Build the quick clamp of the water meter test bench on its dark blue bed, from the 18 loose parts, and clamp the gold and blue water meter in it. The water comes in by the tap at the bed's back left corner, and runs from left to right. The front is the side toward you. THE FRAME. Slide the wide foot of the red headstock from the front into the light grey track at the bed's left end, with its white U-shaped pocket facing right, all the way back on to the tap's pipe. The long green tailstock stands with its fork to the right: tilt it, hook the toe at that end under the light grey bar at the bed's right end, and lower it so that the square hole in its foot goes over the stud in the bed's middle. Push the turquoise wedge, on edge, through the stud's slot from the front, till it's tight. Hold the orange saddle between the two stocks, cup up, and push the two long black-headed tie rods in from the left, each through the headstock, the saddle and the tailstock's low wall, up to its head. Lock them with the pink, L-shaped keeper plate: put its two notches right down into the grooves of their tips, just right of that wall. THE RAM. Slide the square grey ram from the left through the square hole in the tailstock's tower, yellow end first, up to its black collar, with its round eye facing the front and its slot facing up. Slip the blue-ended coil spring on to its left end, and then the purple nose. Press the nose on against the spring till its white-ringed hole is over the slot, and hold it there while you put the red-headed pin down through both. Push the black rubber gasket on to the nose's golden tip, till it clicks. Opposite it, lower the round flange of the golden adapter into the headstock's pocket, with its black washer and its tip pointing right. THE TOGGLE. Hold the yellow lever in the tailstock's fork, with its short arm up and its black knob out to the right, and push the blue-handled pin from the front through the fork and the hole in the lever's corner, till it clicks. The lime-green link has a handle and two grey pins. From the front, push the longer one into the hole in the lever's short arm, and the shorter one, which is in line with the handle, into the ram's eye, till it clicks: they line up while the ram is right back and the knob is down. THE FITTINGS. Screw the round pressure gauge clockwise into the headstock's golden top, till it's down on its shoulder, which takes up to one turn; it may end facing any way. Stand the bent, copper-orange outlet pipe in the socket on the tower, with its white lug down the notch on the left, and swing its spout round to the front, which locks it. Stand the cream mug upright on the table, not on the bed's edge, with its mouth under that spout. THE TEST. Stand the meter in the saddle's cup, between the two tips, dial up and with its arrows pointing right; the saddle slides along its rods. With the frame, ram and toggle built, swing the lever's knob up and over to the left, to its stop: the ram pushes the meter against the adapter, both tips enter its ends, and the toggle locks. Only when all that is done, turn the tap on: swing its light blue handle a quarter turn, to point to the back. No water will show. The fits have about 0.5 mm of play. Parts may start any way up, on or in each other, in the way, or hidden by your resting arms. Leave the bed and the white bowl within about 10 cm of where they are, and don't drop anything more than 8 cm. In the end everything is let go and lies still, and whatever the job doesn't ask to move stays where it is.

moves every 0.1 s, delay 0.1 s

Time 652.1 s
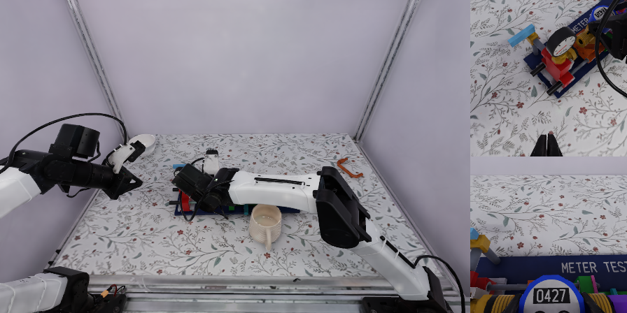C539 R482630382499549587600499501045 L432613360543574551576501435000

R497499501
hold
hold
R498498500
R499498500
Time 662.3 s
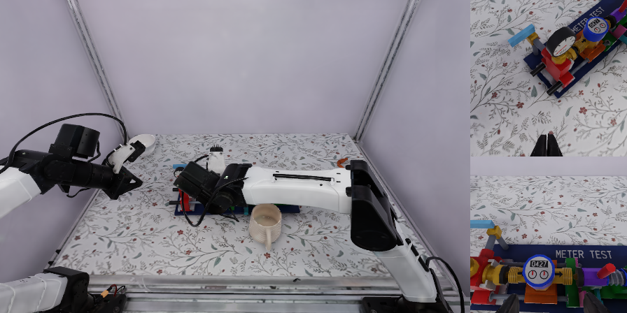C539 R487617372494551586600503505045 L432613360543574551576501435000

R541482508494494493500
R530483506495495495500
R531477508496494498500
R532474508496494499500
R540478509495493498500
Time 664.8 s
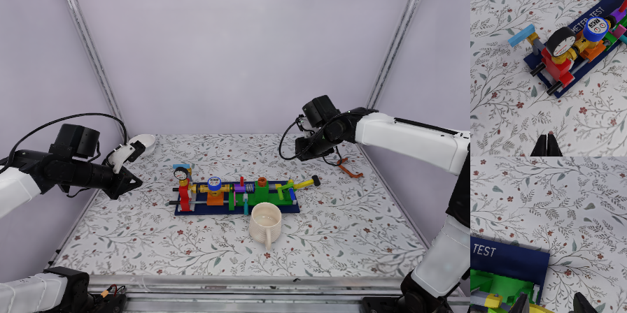C539 R555616395488581558597496526036 L432613360543574551576501435000

R527503508496492499500
R526506508495492498500
R524511508494490498500
R529515511493490498500
R524512511494492498500
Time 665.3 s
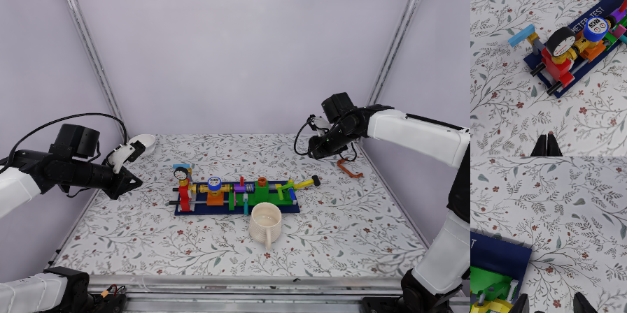C539 R567619399485584552595497531036 L432613360543574551576501435000

R524511513494492498500
R521508515495491499500
R527509518495491499500
R523508514496493499500
R525510513496493498500
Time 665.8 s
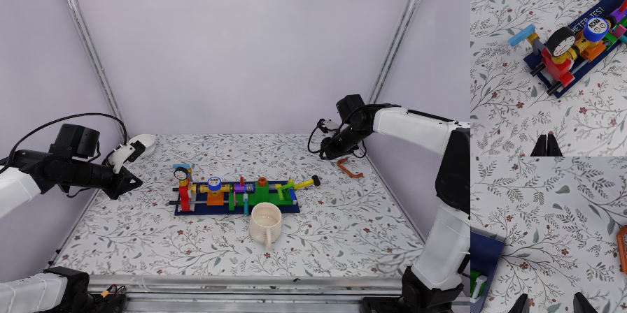C539 R581626404486589544594498535036 L432613360543574551576501435000

R523510513496491498500
R527512518495491498500
R523511515496493499500
R525514513495493499500
R524515512495492499500
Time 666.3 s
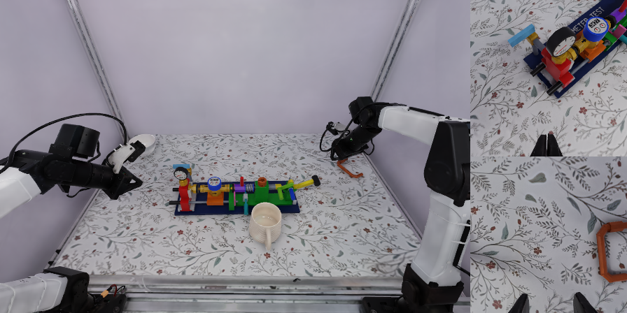C539 R593632408487592537592498538036 L432613360543574551576501435000

R528515517495491499500
R523512514496493499500
R524515513496493499500
R520515512496493499500
R520514516497493500500
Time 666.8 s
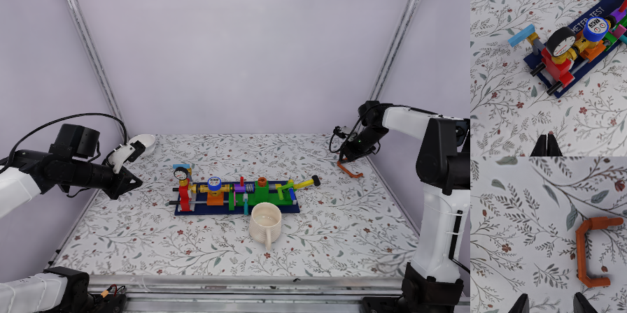C539 R604639413487594531591498542036 L432613360543574551576501435000

R516513512497494500500
R514512509497496500500
R509509507498496500500
R507506509499496501500
R507506509499497501500
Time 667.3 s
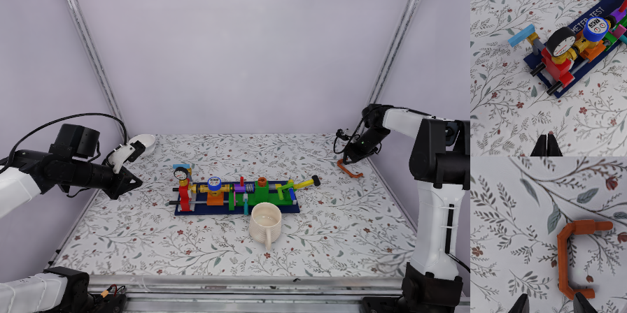C539 R610645417488595528589498545036 L432613360543574551576501435000

R506505507499497501500
R504505506499497501500
R501506504499497501500
R501506504499498501500
R502507505
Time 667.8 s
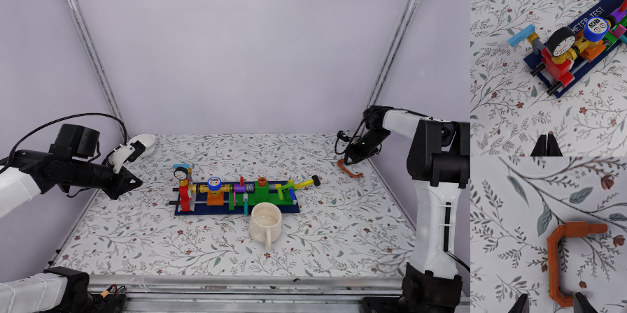C539 R613648419488595527589498546036 L432613360543574551576501435000

R502505505
R501502505
R500499506
R499498506
R499497506
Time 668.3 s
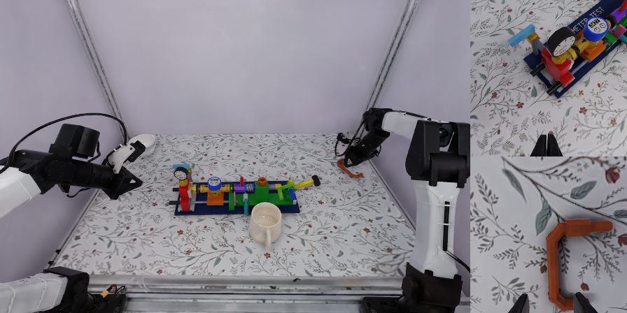C539 R613650419488596526589499545036 L432613360543574551576501435000

R500497506
R499498505
hold
R499501499
R500501498
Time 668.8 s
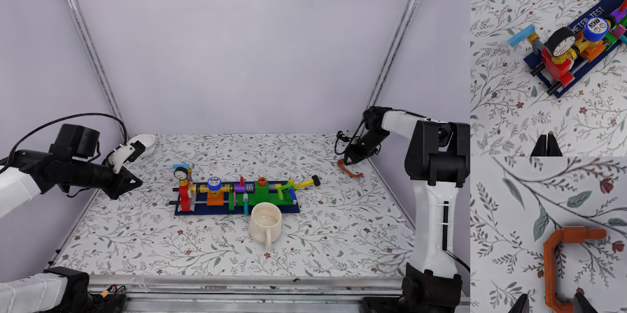C539 R613649421487595527588499547036 L432613360543574551576501435000

hold
hold
hold
hold
hold
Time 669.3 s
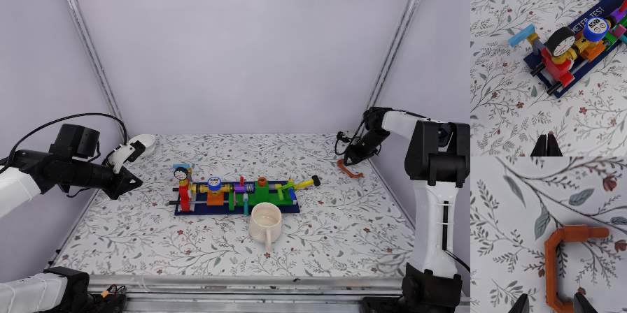C539 R613650420487595526588499547036 L432613360543574551576501435000

hold
R498506504
R497513508502500500500
R497513507
R497517507501500500500
R496518505
R495520503
R495517502499500500500
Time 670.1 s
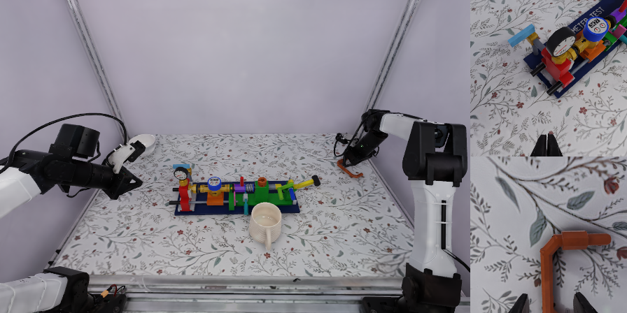C539 R613653422487595527588499547036 L432613360543574551576501435000

R495515501
R496515500
R496514501
R496514500
R495516499
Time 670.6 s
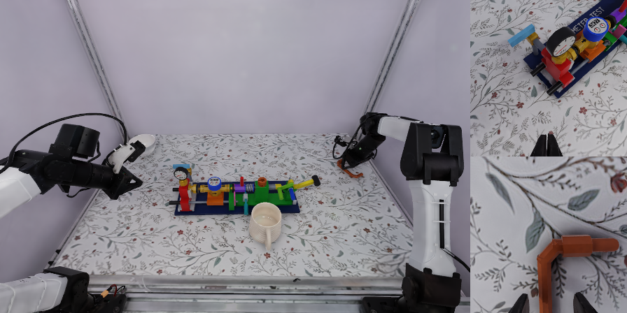C539 R614656423487595527588499547036 L432613360543574551576501435000

R495516498
R495515498
R495512498
R495510498
R495510497
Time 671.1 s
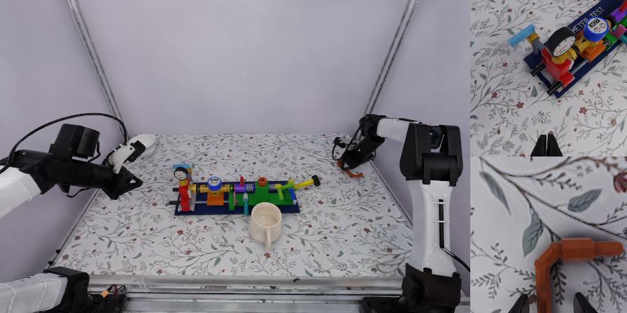C539 R614658423487595527588499547036 L432613360543574551576501435000

R495510497
R495508497
R496504499
R498501501
hold
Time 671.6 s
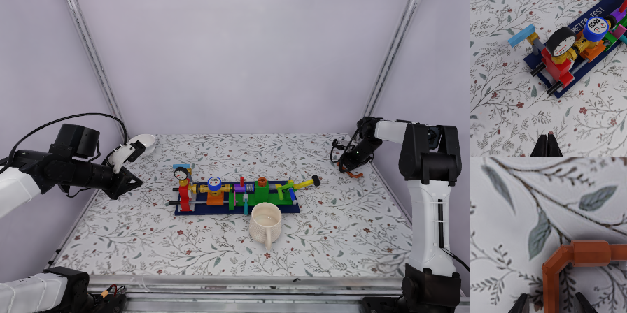C539 R612660422486595526588500547036 L432613360543574551576501435000

R502500500
R502500499
R502500499
R502501499
R502500499
hold
R501500500499500500464
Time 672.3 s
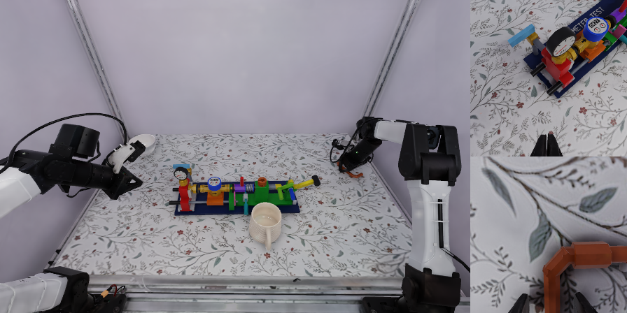C539 R612661422486595527588500547036 L432613360543574551576501435000

R499499500500500501464
R499499500500500501480
R499499500500500501490
R499499500500500501490
R498499500500500501490
R498499500
hold
R493484499501503504490
R487469498503505508490
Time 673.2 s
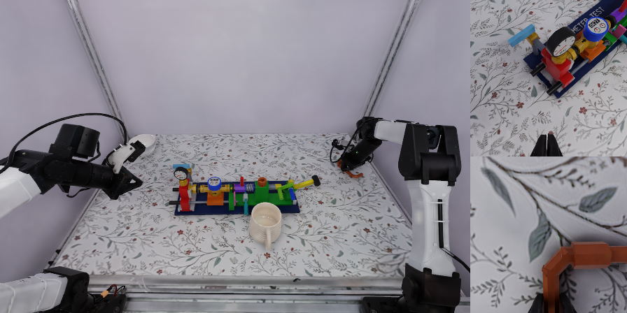C539 R612661422486595527588500547011 L432613360543574551576501435000

R477448495506509512490
R468427493510512516490
R473431495510510512490
R469421497514511513490
R466423495514513514490
